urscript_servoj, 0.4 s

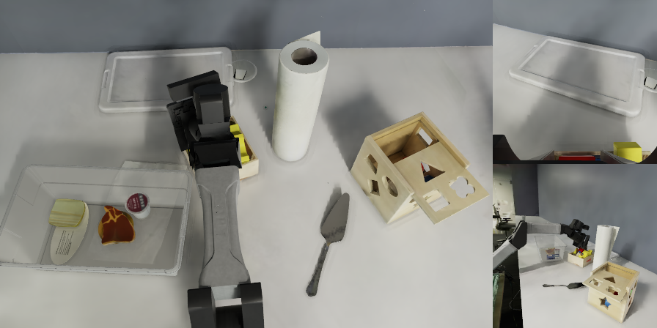R joints 4 140 135 -27 -18 -8, 645 95 81, 79 36 -50, 40 -92 -4, 55. Camera 142 -8 780, 51 0 -86, -2 -100 -1
servoj([0.0768, 2.4447, 2.3626, -0.4704, -0.3078, -0.1406])
rq_move(66)

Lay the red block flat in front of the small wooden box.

servoj([0.0755, 2.4375, 2.3542, -0.4618, -0.3084, -0.1415])
rq_move(82)
